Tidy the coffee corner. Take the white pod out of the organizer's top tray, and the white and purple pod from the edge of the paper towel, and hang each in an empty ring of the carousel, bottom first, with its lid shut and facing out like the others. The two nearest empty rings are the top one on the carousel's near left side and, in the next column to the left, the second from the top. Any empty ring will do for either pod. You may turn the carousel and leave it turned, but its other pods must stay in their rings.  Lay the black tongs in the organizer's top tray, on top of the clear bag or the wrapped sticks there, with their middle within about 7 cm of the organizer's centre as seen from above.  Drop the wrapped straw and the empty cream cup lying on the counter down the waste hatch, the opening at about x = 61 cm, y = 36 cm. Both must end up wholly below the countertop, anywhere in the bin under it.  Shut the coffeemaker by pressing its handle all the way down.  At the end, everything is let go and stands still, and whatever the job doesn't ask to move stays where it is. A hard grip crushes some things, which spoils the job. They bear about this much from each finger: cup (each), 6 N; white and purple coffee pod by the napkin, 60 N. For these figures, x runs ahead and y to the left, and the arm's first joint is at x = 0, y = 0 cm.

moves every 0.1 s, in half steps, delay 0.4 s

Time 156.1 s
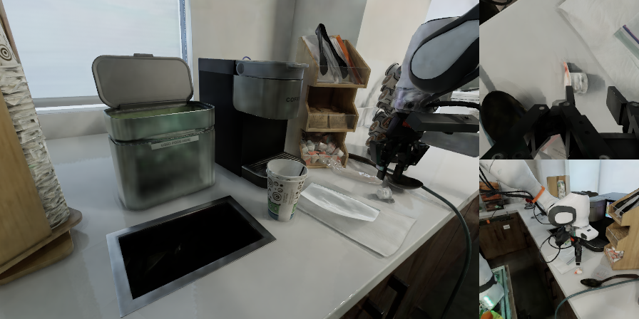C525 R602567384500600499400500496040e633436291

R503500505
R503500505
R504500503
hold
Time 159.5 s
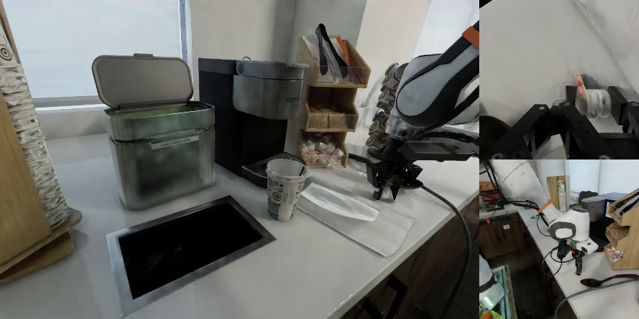C525 R604583384500600499400500494040e627440300

R500498502500502500489
hold
hold
hold
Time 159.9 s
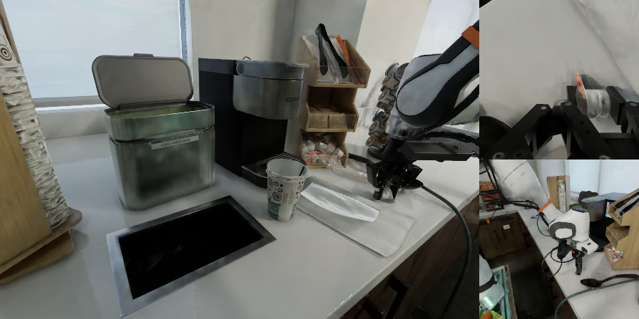C525 R603582384500600499400500494027e627440300

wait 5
R500490498
R500480498
R500456498
R501432496
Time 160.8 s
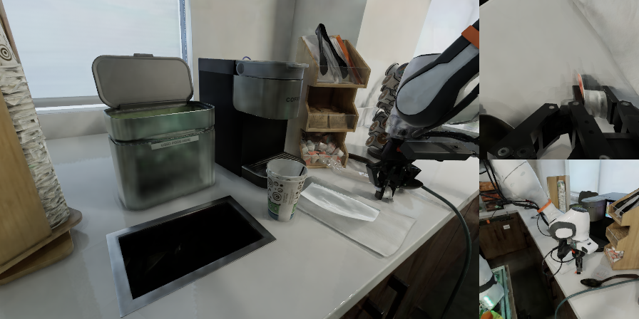C525 R603582384500600500400500494026e627440300

R503438492
R508454491
R510474489
R510490487
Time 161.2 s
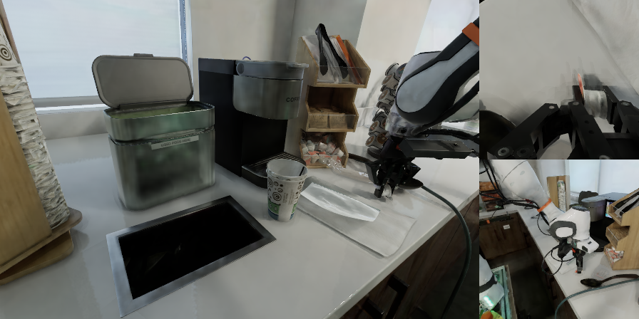C525 R603579385499600500400499495026e628440298

R510498487
R510498487
R508498489
R506496491
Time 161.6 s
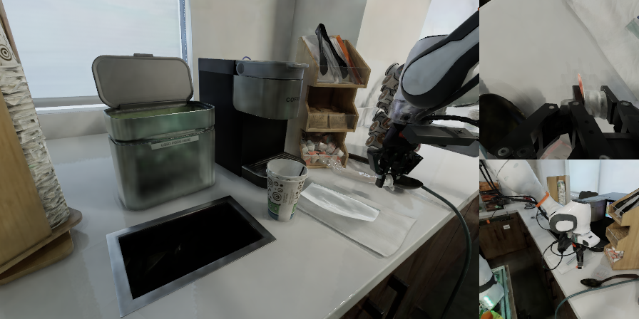C525 R602574386498600500400498496026e630438295

R501496492
R499496494
R499498496
hold
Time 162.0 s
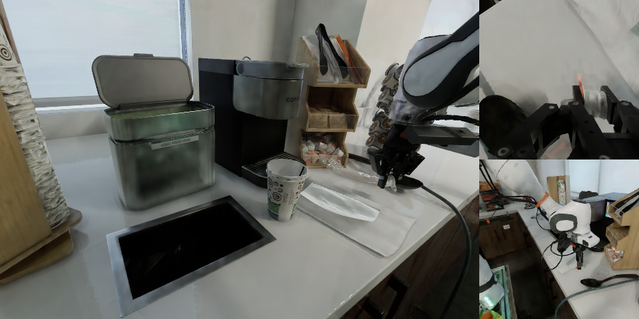C525 R604574385500600499400500495026e631438295

hold
hold
hold
hold
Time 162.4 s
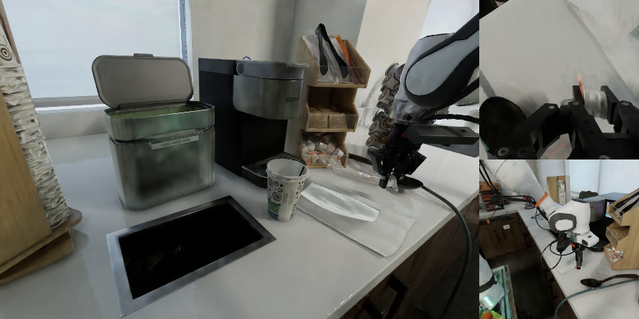C525 R603573384500600499400500495026e631438294

R464474486
R426448470
R394422455
R377406448
R375400447
R380400452
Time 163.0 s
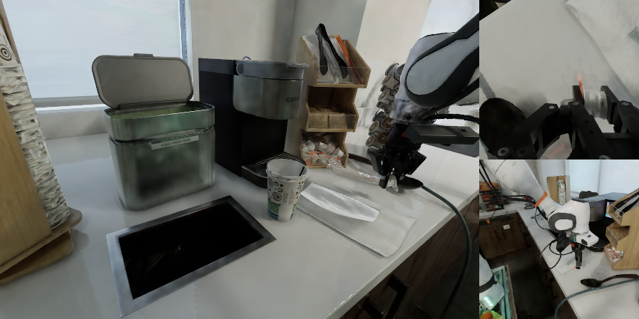C525 R599571382501600499400501495026e632437291

R382406455
R381410457
R390428464
R399446472
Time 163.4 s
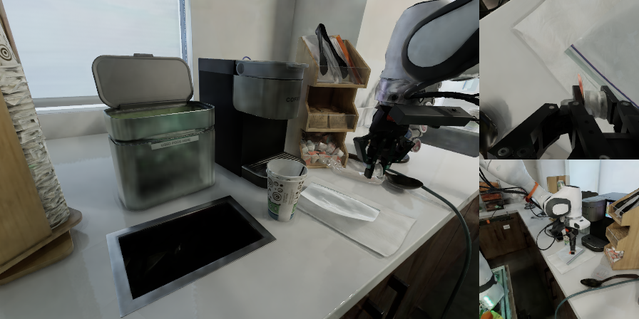C525 R582558374500600499400500494026e634435285

R406460479
R435476490
R428486493
R418494491
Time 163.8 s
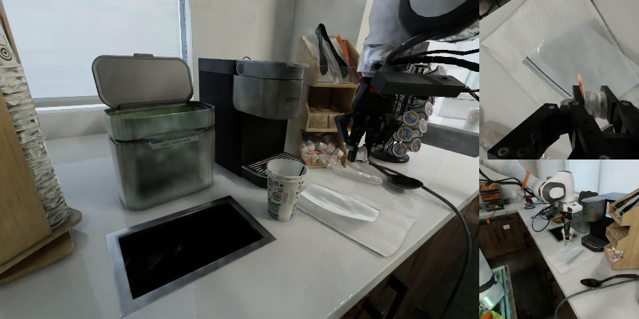C525 R565546366499600500400499494026e635434281

R403496488
R416502493
R410506492
R406508491
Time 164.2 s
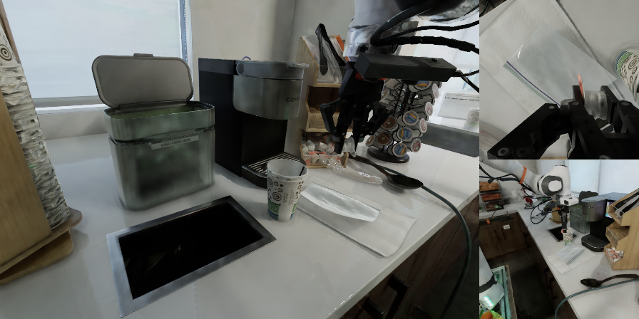C525 R556541363499600501400499495026e633434280

R394510489
R408510491
R405512489
R401512488
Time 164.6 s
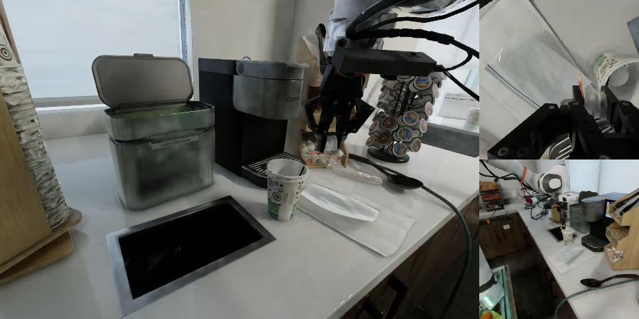C525 R546540360500600501400500495026e629435282

R391512487
R405512489
R401514486
R399518486
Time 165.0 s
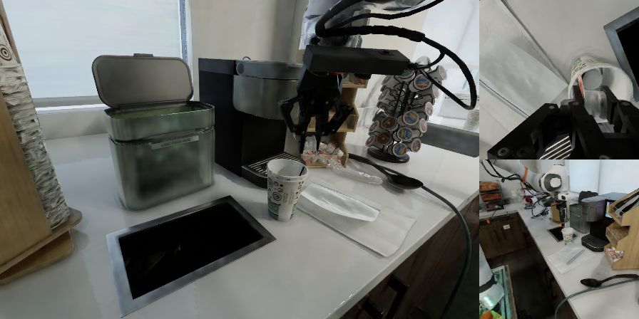C525 R534540357500600502400500495026e623437284

R389518484
R409518487
R411534488
R411550490
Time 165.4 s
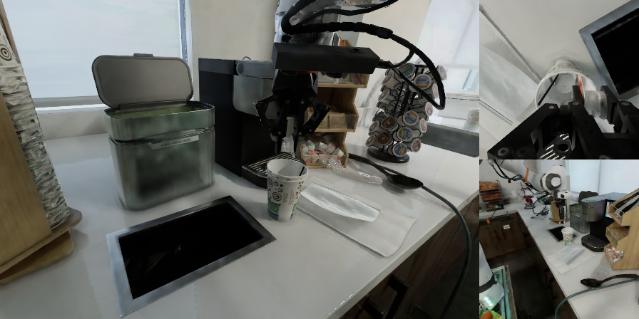C525 R523540354500600502400500495026e617439287

R411558488
R415576488
R420590491
R424600494
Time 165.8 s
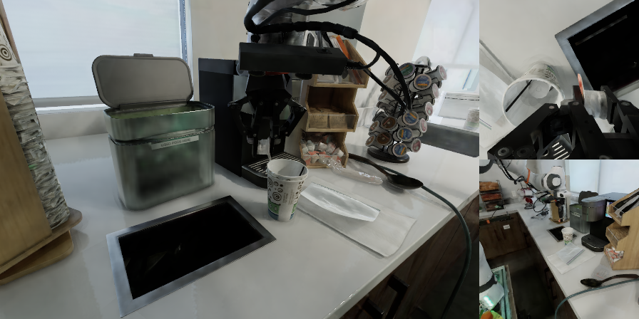C525 R511542351500600501400500495026e609443290

R437582500
R439584498
R439586498
R436592496
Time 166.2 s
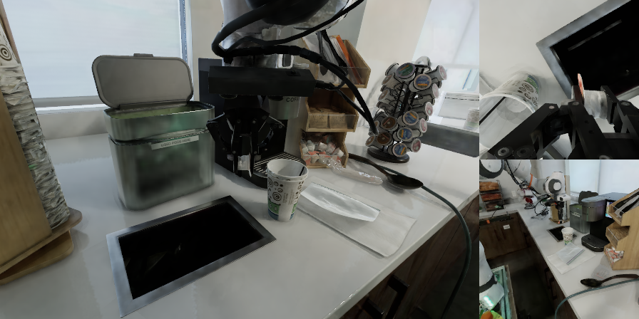C525 R504551348501600500400501495026e603447292

R442584497
R446580497
R450572498
R453564501
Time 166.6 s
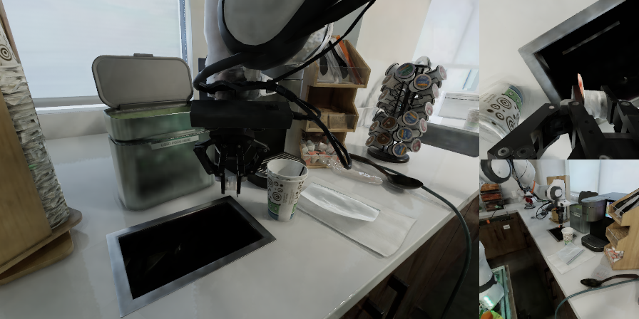C525 R499561347502600500400502495026e597452295

R456556499
R460550500
R462546500
R465542501
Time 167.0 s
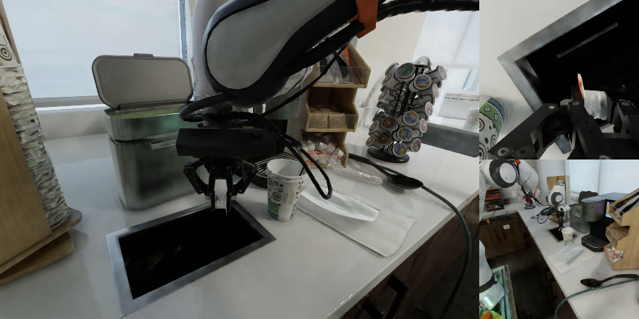C525 R495570346502600500400502495026e592456296

R468540499
R468540499
R468540499
R470536499
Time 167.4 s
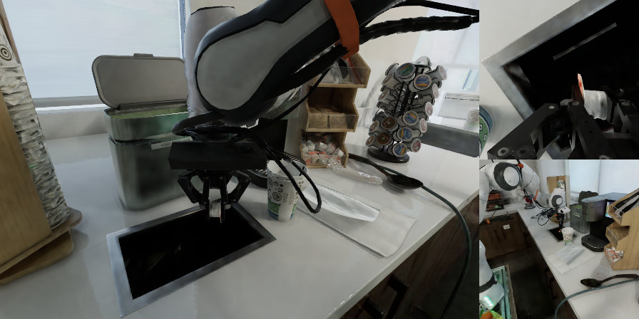C525 R492574346502600500400502495026e589459297

R474532500
R476528500
R478524500
R478522500
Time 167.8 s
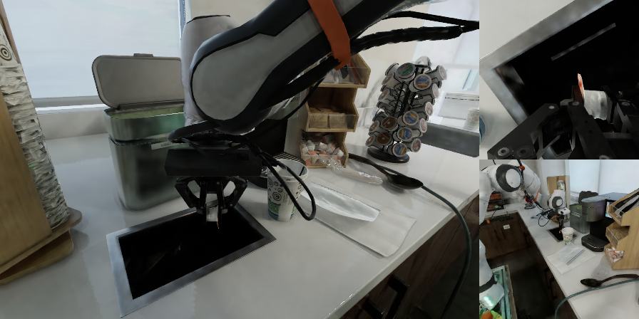C525 R491577346502600500400502494026e588461297

R478522500
R482522501
R488518502
R493510503
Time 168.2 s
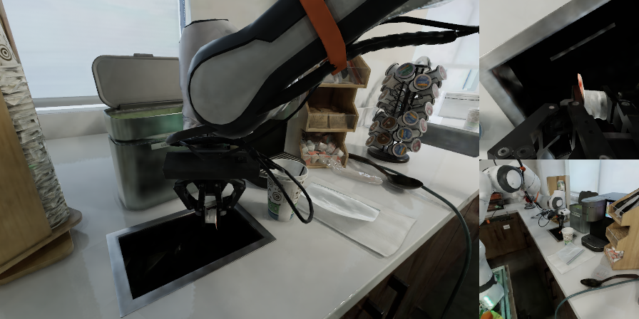C525 R490577346502600500400502494026e587462298

hold
R500494502
R502492498
R503494496
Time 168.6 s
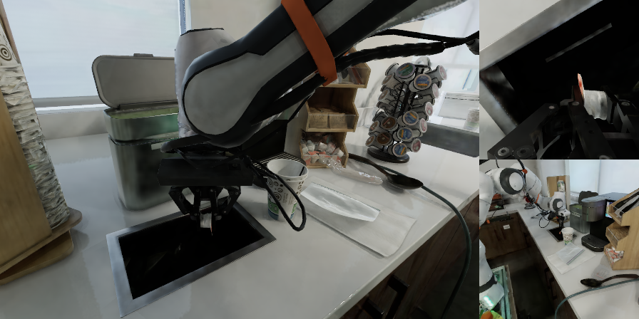C525 R488580346501600500400501494026e585464299

R505496495
R505498495
R507498495
R507498497
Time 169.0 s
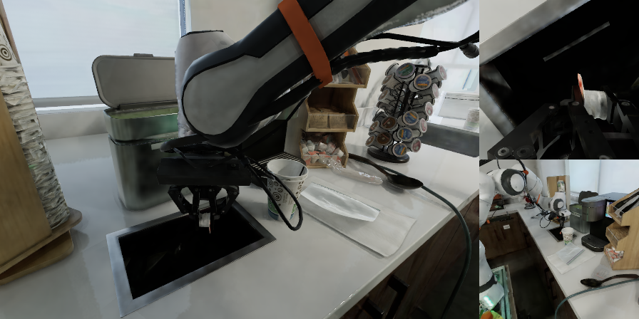C525 R487580346500600500400500495026e585464299

R507498497
R507498497
R507498497
R507498497
R507498497
R507498497
R507498497
R505498497
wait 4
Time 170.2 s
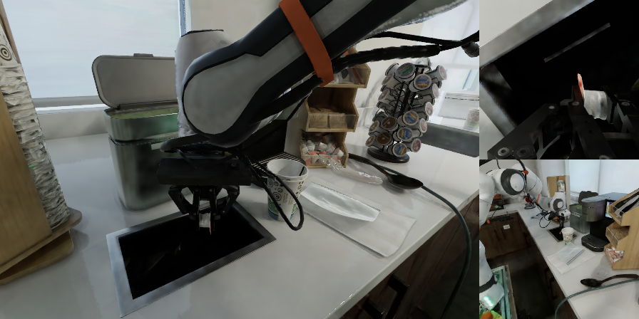C525 R488580346500600500400500495026e586464299

hold
R498500500500498500525
R498500500500498500525
R498500500500498500523
R498500500500500500513
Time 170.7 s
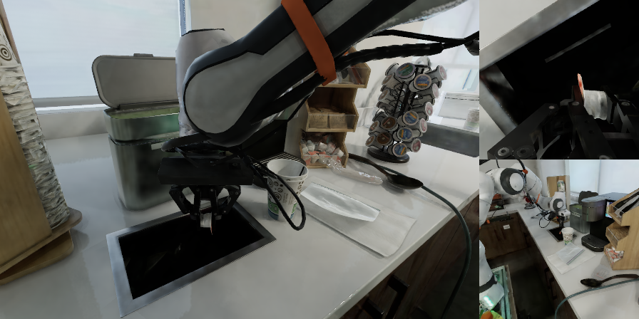C525 R488580346501600499400500495026e586464299

hold
hold
hold
hold
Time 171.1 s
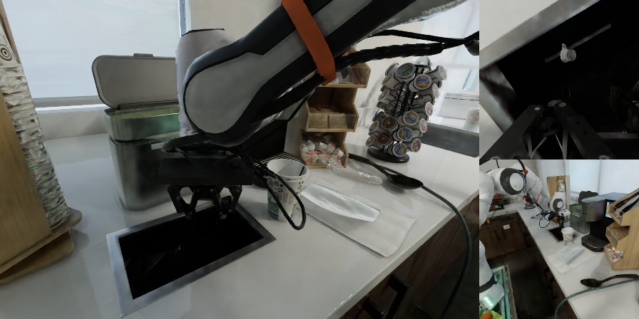C525 R488580346500600499400500494051e586464299

hold
hold
hold
hold
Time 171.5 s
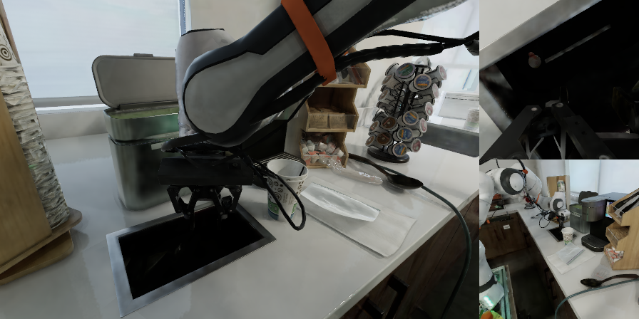C525 R488580345500600499400500494050e586463299

hold
R506456491
R513414480
R521374469
R528350462
R535346457
R541352456
R534402467
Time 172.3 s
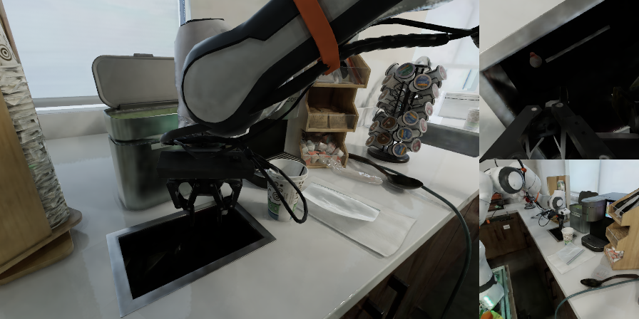C525 R489569344501600499400501494050e590458296

R526452480
R516494488
R509516495
R504518499
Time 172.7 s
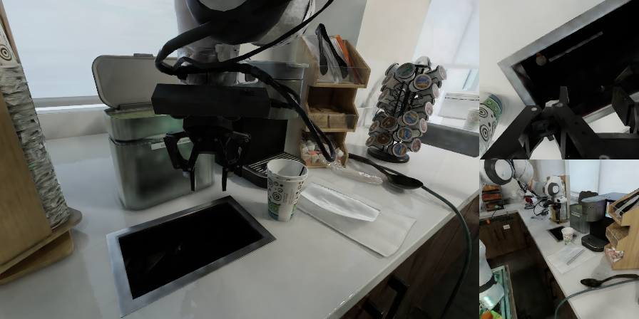C525 R492548339500600499400500493050e596451292

R500514500
R496508501
R493504503
R493502505
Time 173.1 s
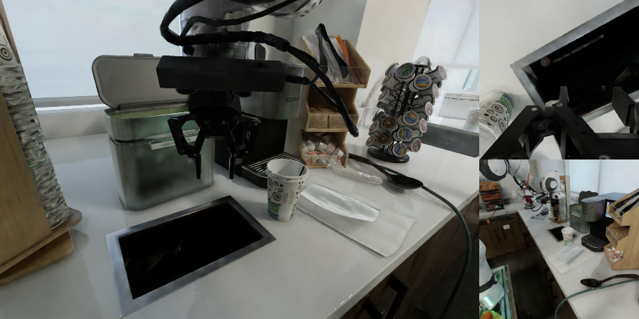C525 R494546337501600499400501493050e599448290

R493502503
R495502503
hold
hold
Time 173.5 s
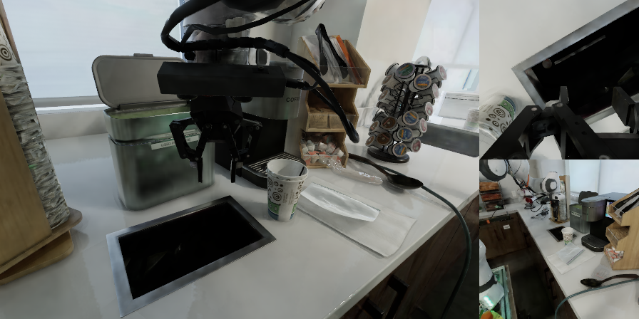C525 R494547337501600499400501495050e599448290

R501500504
hold
hold
hold
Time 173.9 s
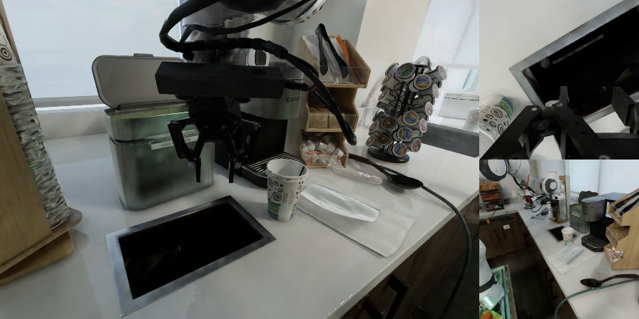C525 R494547337500600499400500495050e599448290

hold
hold
hold
hold
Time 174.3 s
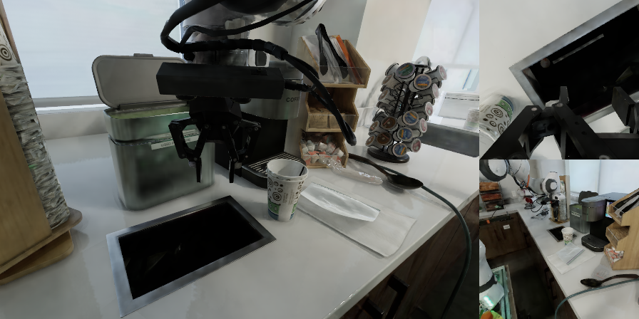C525 R494547338500600499400500495050e599448290

hold
hold
hold
hold
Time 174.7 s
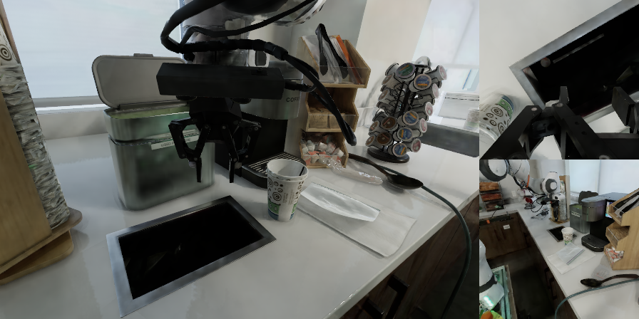C525 R494547338500600499400500494050e599448290

hold
hold
hold
hold
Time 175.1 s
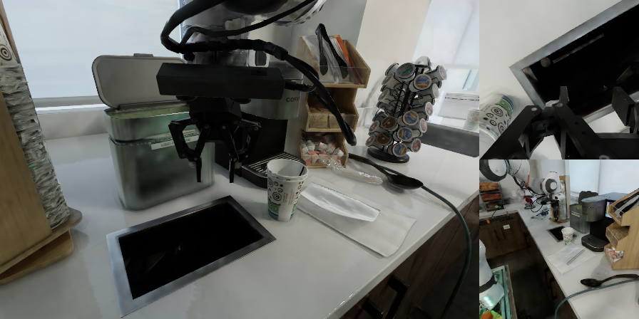C525 R494547338500600499400500494050e599448290

done
